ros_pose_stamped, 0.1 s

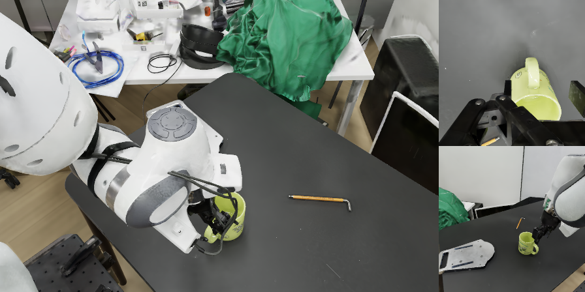R 364 61 143, 14 1 -99, -9 100 -1, 66. Camera 94 -258 876, 45 46 -76, 71 -70 0
pose: {position: {x: 0.3637, y: 0.0610, z: 0.1433}, orientation: {x: -0.047, y: 0.996, z: 0.000, w: 0.071}}
gripper: {position: 0.0660}

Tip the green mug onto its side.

pose: {position: {x: 0.3637, y: 0.0607, z: 0.1313}, orientation: {x: -0.055, y: 0.997, z: 0.000, w: 0.062}}
gripper: {position: 0.0657}
